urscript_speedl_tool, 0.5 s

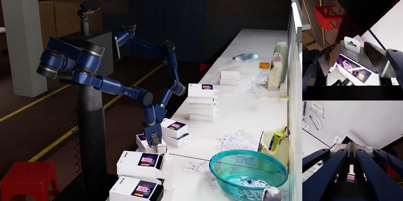R 24 844 1581, 13 95 29, -93 22 -29, 0. L -25 853 1764, -43 78 -45, 78 57 25, 49. Camera 946, 0 34 94, 100 0 0

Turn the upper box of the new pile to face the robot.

speedl(in_tool([0.007, -0.036, 0.004, -0.12, -0.08, -0.42]), a=5) # right
rq_move(255) # right
speedl(in_tool([-0.005, -0.047, 0.034, -0.10, -0.21, -0.35]), a=5) # left
rq_move(87) # left
